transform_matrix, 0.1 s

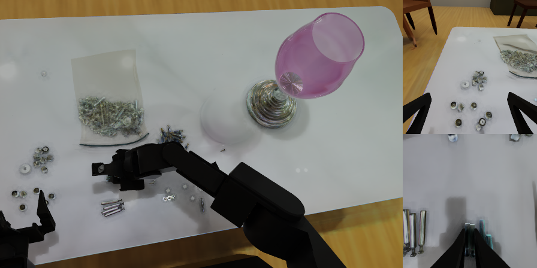R 478 181 15, 1 57 -82, 100 -1 0, 11. L 438 381 125, 93 1 -36, 2 -100 2, 99. Camera 306 137 920, 27 -22 -94, -18 -97 18
right matrix: 0.008 1.000 0.008 0.478 0.823 -0.011 0.567 0.181 0.567 0.002 -0.823 0.015; gripper: 0.011
left matrix: 0.361 0.024 0.932 0.438 0.026 -1.000 0.015 0.381 0.932 0.019 -0.362 0.125; gripper: 0.099

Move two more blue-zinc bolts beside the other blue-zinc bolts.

right matrix: 0.000 1.000 0.001 0.474 0.827 -0.001 0.562 0.187 0.562 0.001 -0.827 0.013; gripper: 0.000
left matrix: 0.360 0.023 0.933 0.438 0.028 -1.000 0.014 0.381 0.933 0.021 -0.361 0.125
